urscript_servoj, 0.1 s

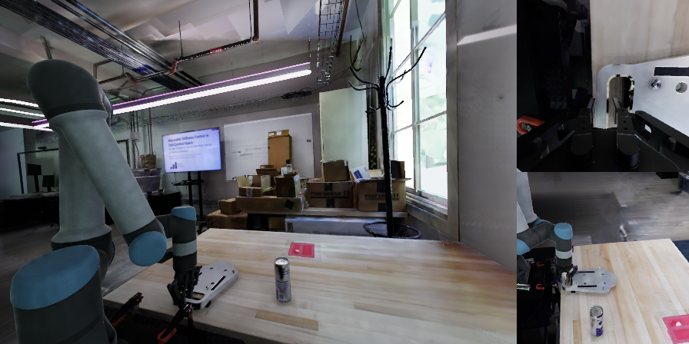R joints -222 -86 157 -157 -94 -131, 256 -69 42, -9 0 -100, 100 0 -9, 26. Camera -211 -498 473, 95 31 -4, 30 -95 -6
servoj([-3.8678, -1.5037, 2.7480, -2.7473, -1.6352, -2.2925])
rq_move(178)

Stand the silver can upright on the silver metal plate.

servoj([-3.8669, -1.5913, 2.7329, -2.6445, -1.6363, -2.2911])
rq_move(179)
